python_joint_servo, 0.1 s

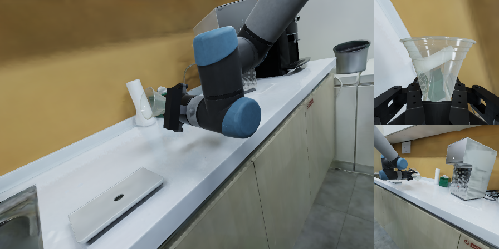R joints -172 -70 112 -44 -254 115, 662 161 124, 99 -14 4, -10 -42 90, 38. Camera 199 468 239, 75 -58 -33, -66 -70 -27
arm.servo_j([-3.000, -1.219, 1.951, -0.774, -4.434, 2.002])
arm.gripper.move(0.038)

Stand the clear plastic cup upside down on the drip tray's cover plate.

arm.servo_j([-2.915, -1.257, 1.991, -0.780, -4.515, 1.440])
